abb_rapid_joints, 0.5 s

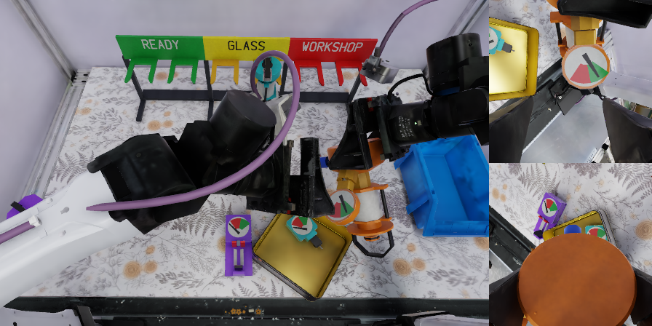R joints 7 85 91 -68 -35 -8, 287 -174 265, 31 62 -72, 50 -75 -43, 87. L joints -57 89 89 -37 14 -49, 189 -87 293, 25 -78 -58, -35 -63 69, 74. Camera 14 7 708, 50 0 -87, 1 -100 1
T_ROB_R: MoveAbsJ [6.7,84.9,90.7,-68.3,-35.0,-8.4], vmax, fine, tool0;
T_ROB_R: g_MoveTo 87.0;
T_ROB_L: MoveAbsJ [-56.5,89.0,89.4,-37.3,13.7,-48.8], vmax, fine, tool0;
T_ROB_L: g_MoveTo 74.1;

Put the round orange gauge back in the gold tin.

T_ROB_R: g_MoveTo 46.7;
T_ROB_L: MoveAbsJ [-58.4,92.1,93.7,-37.9,10.6,-52.8], vmax, fine, tool0;
T_ROB_L: g_MoveTo 74.5;
